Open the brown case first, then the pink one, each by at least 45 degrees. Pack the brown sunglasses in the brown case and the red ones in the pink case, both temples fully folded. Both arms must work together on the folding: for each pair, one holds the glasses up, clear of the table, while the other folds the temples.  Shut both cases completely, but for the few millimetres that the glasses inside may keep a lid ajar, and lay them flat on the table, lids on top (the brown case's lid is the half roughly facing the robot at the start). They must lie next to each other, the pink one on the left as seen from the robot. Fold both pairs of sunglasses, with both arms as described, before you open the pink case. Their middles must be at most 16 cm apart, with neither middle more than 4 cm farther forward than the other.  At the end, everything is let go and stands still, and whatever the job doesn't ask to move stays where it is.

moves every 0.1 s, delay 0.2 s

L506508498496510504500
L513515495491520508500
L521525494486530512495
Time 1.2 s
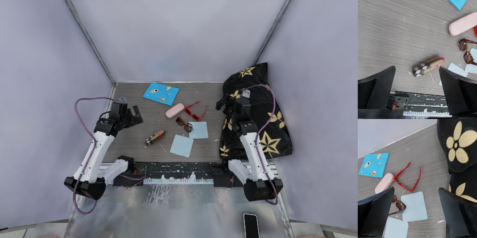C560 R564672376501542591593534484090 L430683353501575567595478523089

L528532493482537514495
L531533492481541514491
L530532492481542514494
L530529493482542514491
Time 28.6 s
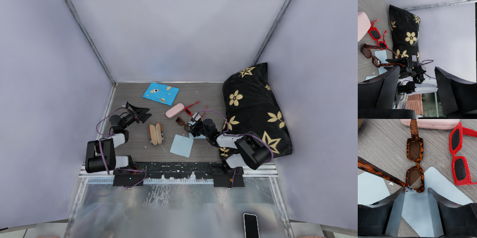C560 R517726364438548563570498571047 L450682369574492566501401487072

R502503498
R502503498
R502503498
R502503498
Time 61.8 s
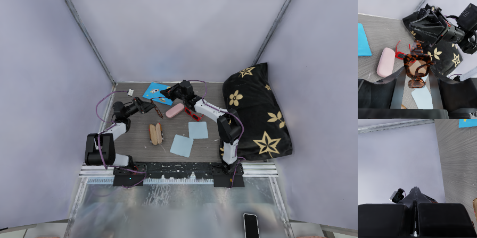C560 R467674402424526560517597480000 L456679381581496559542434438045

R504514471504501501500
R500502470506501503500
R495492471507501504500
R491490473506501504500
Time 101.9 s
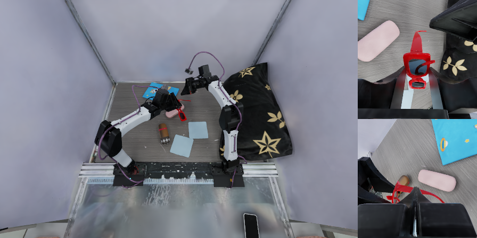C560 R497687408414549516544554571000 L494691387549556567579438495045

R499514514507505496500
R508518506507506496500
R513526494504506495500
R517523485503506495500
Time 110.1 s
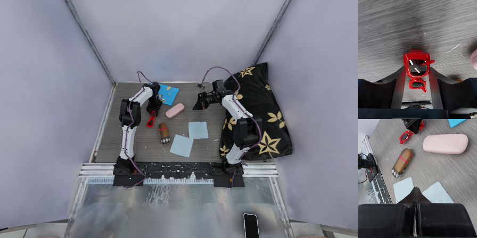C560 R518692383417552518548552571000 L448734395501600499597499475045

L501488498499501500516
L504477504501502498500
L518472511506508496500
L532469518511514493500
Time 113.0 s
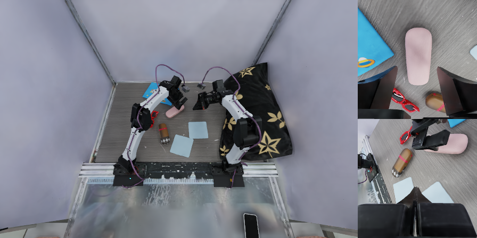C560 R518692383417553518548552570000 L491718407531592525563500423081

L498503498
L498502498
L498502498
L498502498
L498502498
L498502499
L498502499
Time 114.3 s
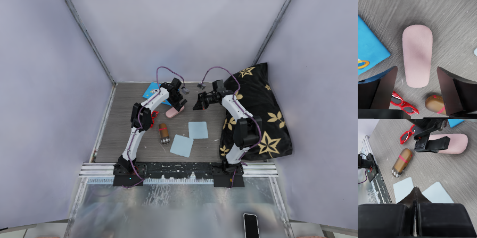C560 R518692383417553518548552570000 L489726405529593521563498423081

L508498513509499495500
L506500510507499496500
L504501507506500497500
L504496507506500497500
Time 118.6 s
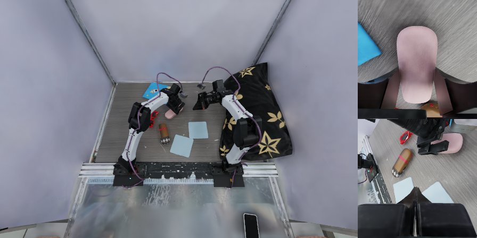C560 R518692383417553518548552570000 L487730400527593524572498431062

L436463448496455503490
L432478446495452503490
L433496442496449503490
L435507441498448503490
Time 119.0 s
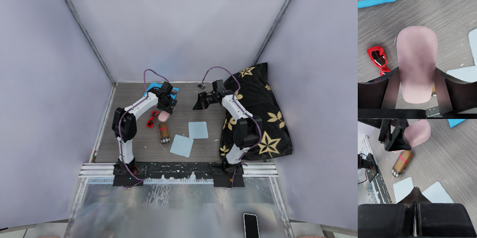C560 R518692383417553518548552570000 L473710385519593531591495458062

L441521440501447502490
L446530442503447501490
L454542444505451502490
L461549446506455502490
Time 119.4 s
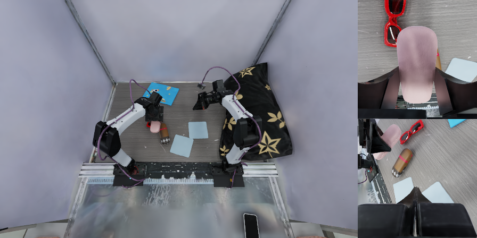C560 R518692383417553518548552570000 L456710364503594533600496502062

L472549455506465503490
L481546463506473503490
L487536480505482504490
L488532490503488505490
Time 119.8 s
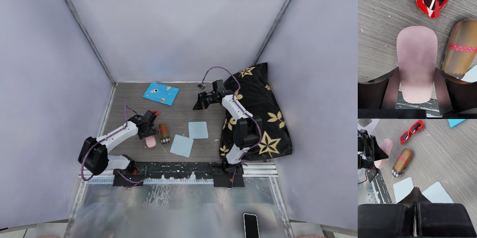C560 R518692383417553518548552570000 L445723345490594534592496539062

L489521499502492505490
L490514502501494506490
L490510502500496506490
L489510500500497507490
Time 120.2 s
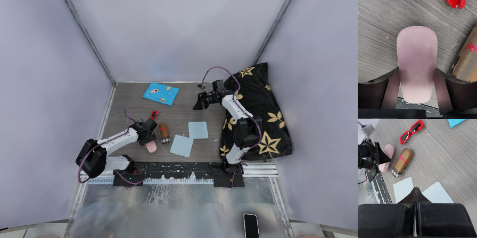C560 R518692383417553518548552570000 L444730341487593535587494548062

L489510499499498507490
L488510498499498507490
L489509497498499507490
L491507497498500505490
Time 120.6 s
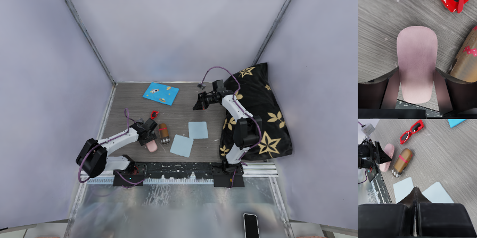C560 R518692383417553518548552570000 L444731342486592536586494550062

L495503499
L498501499
hold
hold
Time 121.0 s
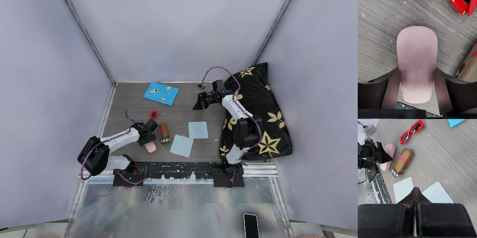C560 R518692383417553518548552570000 L442733341481592535586498551062

hold
R493503504504507497500 L496501494497500502520
R485506507508514495500 L492501488495500504520
R471513491511518493514 L495489487494502502518
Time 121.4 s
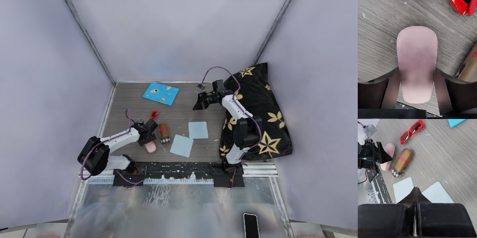C560 R518693383417553518548552570000 L442733341481592535586498551062

R458515478513519493508 L499477487493504500500
R451517470515519493519 L504468490489507494500
R450516471515521494510 L510461493486509488500
R450516475516522495524 L506466499479505484500
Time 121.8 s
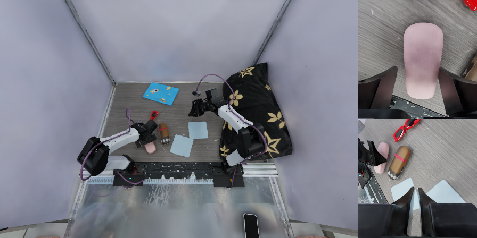C560 R512698375423558527558546567010 L440732339478592531586503551081

R451517475515524496516 L499473503472501482500
R451518474515524496526 L497481506473499483500
R452518472515524496516 L499487506476500485500
R452520471515524495525 L505490498484503487500
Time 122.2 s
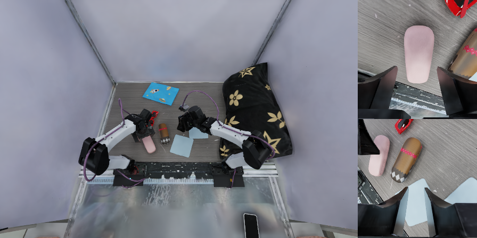C560 R494708354434563540568530566035 L439721343489598518586501551081

R454528470513524494515 L508490495491504490500
R455531468513523492525 L509492493495503492500
R451522468514522494516 L508492494497502493500
R447513469515519497514 L507492496497501494500
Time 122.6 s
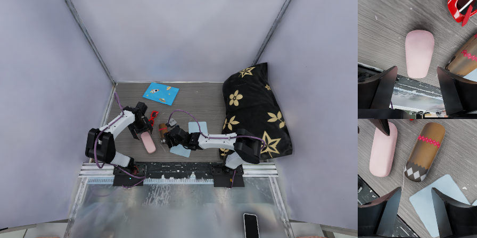C560 R481717339443565550576517563062 L438720346496600504585502552081

R448513467514517497500 L507492497498501495500
R458512474512514498500 L506493499499500495500
R466511481511512498500 L504495499499500497500
R484506494509510499500 L502497499
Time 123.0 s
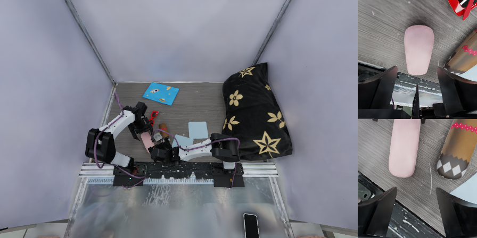C560 R461725321453563562582505557079 L439719345499600501586500551081

R494502504507508499500
R501501509506507499500
R501500509506506500500
R499499508505505500500
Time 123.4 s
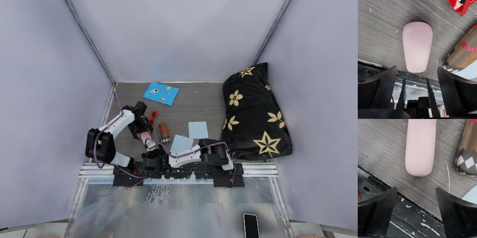C560 R455727316457561567585502553079 L440719344501600500586499551081

R498499508505505500500
R498500506504504500500
R499501504503502500500
R501502502
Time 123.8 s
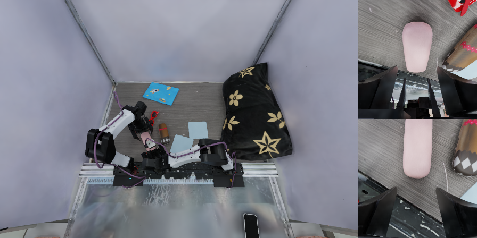C560 R455727318459559569586500551079 L440718344501600500586499551081

hold
hold
hold
hold
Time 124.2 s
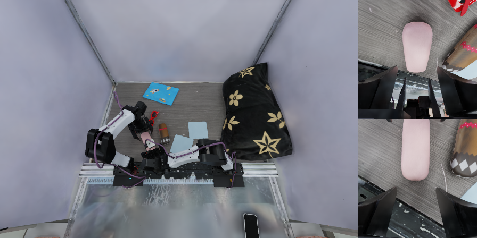C560 R455727319460557572587499549079 L440718344501600500586499551081

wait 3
R500502499
R501502499
R502502499
R502502499
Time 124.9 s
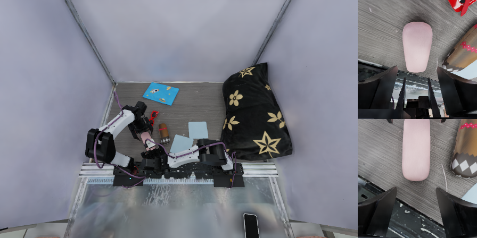C560 R454726319460557572587500549079 L440718344501600500586499551081

R502502499
hold
hold
hold
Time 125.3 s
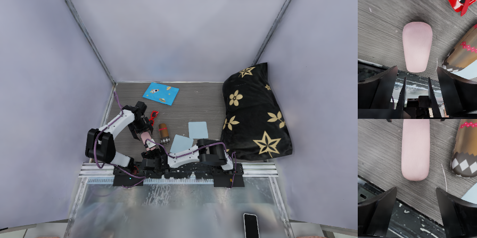C560 R455727319460557572587499549079 L440718344501600500586499551081

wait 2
R492505507500500500500 L501513503502501499500
R484509515 L501526506504503499500
R480513520500501501500 L501533505503503499500
R478512523 L500536503502503500500
R480507525499503503500 L500534501500502500500
R481503524499502504500 L499535497497502501500
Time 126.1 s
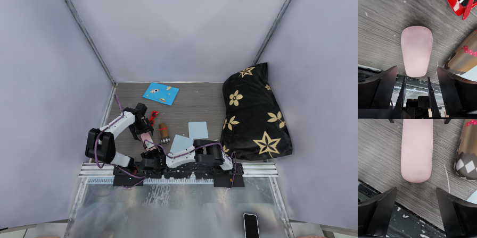C560 R453731320461558571586496550079 L440722344502600502587498550081

R483499517499502504500 L498528496496502501500
R487497512500501504500 L498520497497502501500
R490496508500501503500 L499513498
R491496506500501503500 L499511497
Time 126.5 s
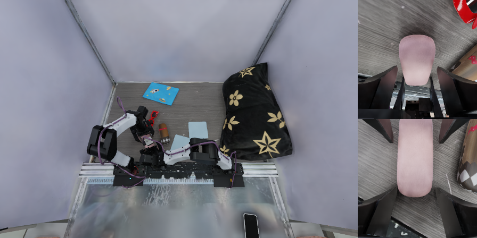C560 R451735325463558572587496548079 L440729344501600501587498550081

R492496506499501503500 L498511496
R492496506499501503500 L498511495
R493496506 L498509495
R495496505 L499506497
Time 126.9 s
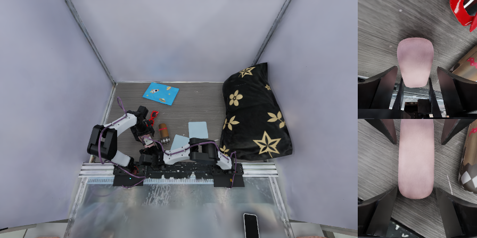C560 R450735326462558572587497549079 L440730345502600503587497549081

R497497502 L499503499
hold
hold
hold
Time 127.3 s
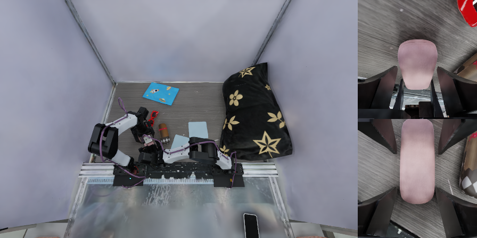C560 R448734327461558572588499548079 L440732344501600500588499548081

hold
R500500499500500500470 L500499500500499500466
R500500499500500500470 L500499499500499500466
R500500499500500500477 L500500500500499500475
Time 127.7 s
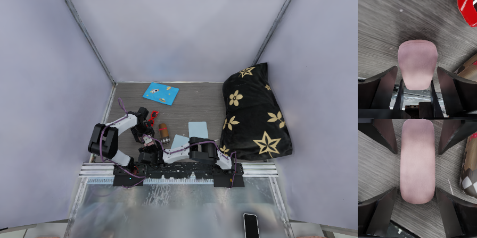C560 R448734327461558572588499548076 L440733344501600501588499548077

R500500499500500500490 L500500500500499500487
R500500499500500500490 L500499500500499500487
R500500500500500500490 L500499500500499500487
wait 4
L505496502505502490490
L509493504509505480490
L507491503514505474490
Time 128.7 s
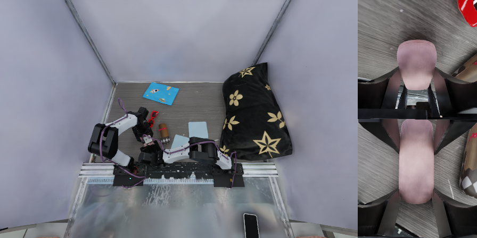C560 R448734327462558572588499548060 L440733344501600500588499547062

R499500500499502502490 L508487503517508470490
R500500501499503503490 L508485504520510470490
R500500501499503503490 L508485503520510471490
R501500502500503502490 L507485503521511471490
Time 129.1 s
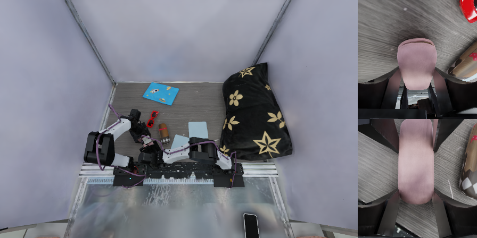C560 R448734327461558571586496550060 L438731343520597510584477550062

R502500502500503502490 L506485502521511471490
R502500502 L505486502522511471490
R502500502 L504487501523511472490
R503500502 L502488500524511473490
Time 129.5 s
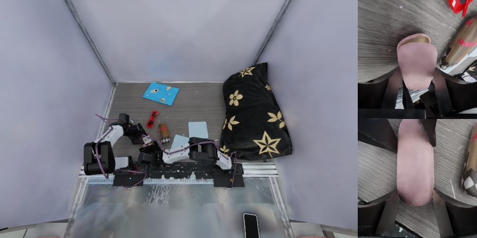C560 R447734327460558571587499549064 L437729342544586523574450545063

R503501503 L501489499525510475490
R503500503 L500492498524509476490
R504501503 L498495497523508477490
R506501503502502498523 L496499498519505480490
